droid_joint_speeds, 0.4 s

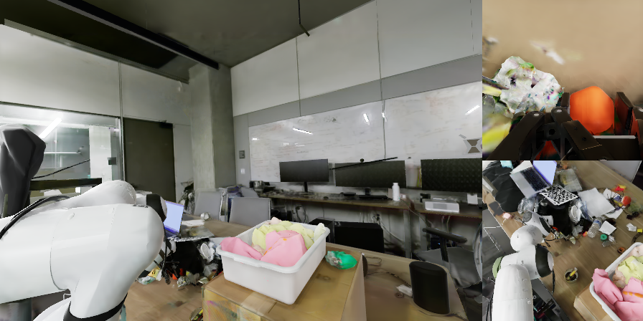R joints 55 82 -12 -57 -30 155 75, 569 578 18, 49 3 -87, -11 99 -2, 48. Camera -89 -382 616, 81 58 1, 58 -81 -6

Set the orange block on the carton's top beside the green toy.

[0.14, -0.24, -0.08, -0.39, -0.05, 0.11, 0.15, 0.91]
